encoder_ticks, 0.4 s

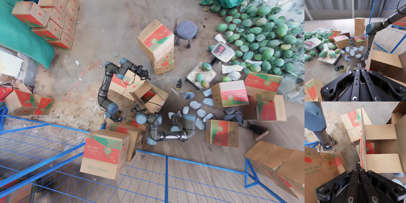R joints 8 -78 -64 -114 78 43, 139 -71 606, 20 27 -94, 80 -60 -1, 0. L joints -110 -114 -41 -108 34 80, 485 -77 606, -22 -82 -53, -97 26 1, 0. Camera 137 -322 1641, 12 16 -98, 23 -97 -13
2137,1164,1316,752,2934,2539,0,801,756,1582,823,2435,2959,0

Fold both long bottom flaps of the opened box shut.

1992,1223,1218,819,2973,2396,0,822,883,1377,873,2432,2996,0
